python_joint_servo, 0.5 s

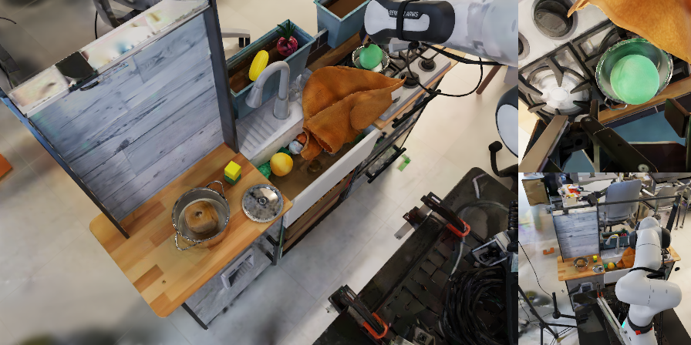R joints -20 73 -14 -58 21 148 -10, 725 -403 122, 26 -14 -96, 47 88 -1, 72. Camera 345 360 944, 34 -30 -89, -67 -74 0
arm.servo_j([-0.356, 1.282, -0.246, -1.020, 0.359, 2.576, -0.180])
arm.gripper.move(0.072)

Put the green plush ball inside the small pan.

arm.servo_j([-0.348, 0.877, -0.217, -1.631, 0.397, 2.760, -0.322])
